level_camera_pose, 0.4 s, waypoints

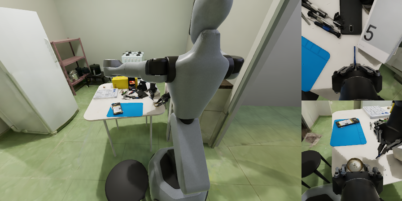R 63 589 833, -71 70 3, 5 1 100, 57. L 19 595 939, 0 100 0, 81 0 59, 7. Camera 629, 0 55 83, 100 0 0
R516647458429570503505501600057 L505649485500600500581500559007

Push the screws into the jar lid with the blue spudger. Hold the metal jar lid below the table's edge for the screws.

R536646476429570503503499600045 L508648478500600500591500541000
